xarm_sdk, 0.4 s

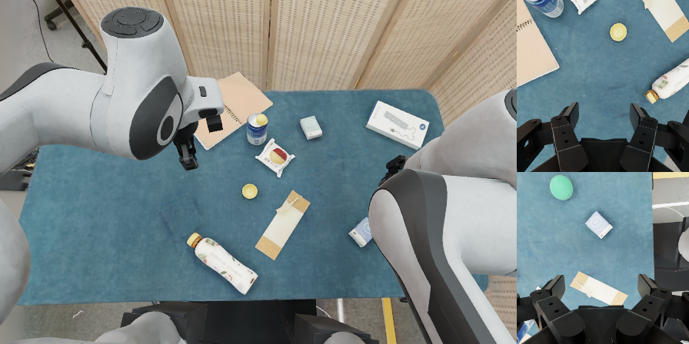R 329 -244 308, 1 -1 -100, -100 0 -1, 85. L 423 171 280, -1 1 -100, -94 -34 1, 60. Camera 160 3 840, 38 2 -93, 10 -100 2
right.set_servo_cartesian([328.9, -244.1, 307.8, -179.6, -0.3, -90.0])
right.set_gripper_position(849)
left.set_servo_cartesian([423.0, 171.3, 280.1, 179.5, 0.5, -69.9])
left.set_gripper_position(595)

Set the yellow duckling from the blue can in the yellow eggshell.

left.set_servo_cartesian([480.0, 131.2, 260.4, 179.0, 0.1, -59.9])
left.set_gripper_position(598)
